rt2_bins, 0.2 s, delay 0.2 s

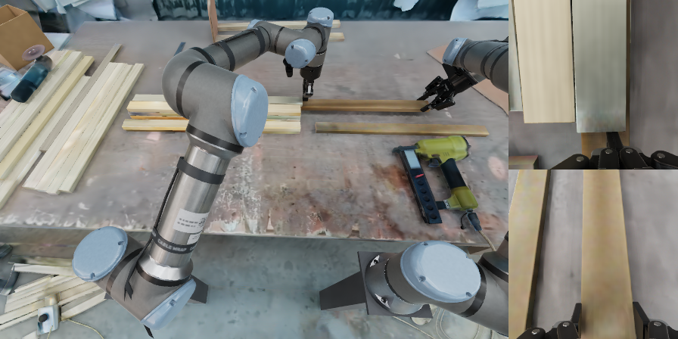R 656 -606 41, 1 52 -86, 100 -1 1, 49. L 663 -144 60, 0 0 -100, 100 0 0, 1. Camera -109 -1 757, 52 5 -85, 5 -100 -3

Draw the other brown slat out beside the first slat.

0 128 118 128 128 128 128 230 128 128 128 128 128 128 254
